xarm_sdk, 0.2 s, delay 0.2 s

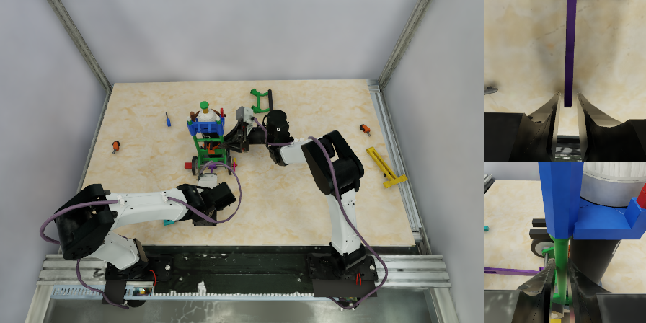R 373 56 136, 1 100 1, 100 -1 1, 12. L 151 103 17, 38 2 -93, -1 -100 -3, 20. Camera -158 -46 946, 49 4 -87, 1 -100 -4
right.set_servo_cartesian([372.9, 55.6, 136.0, 30.1, -89.4, -120.4])
right.set_gripper_position(114)
left.set_servo_cartesian([150.8, 103.2, 16.9, -178.4, -22.1, -1.2])
left.set_gripper_position(189)

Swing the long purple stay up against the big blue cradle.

right.set_servo_cartesian([372.9, 55.4, 136.1, 28.4, -89.5, -118.7])
right.set_gripper_position(0)
left.set_servo_cartesian([155.6, 100.1, 13.8, -179.2, -22.8, -0.5])
left.set_gripper_position(80)
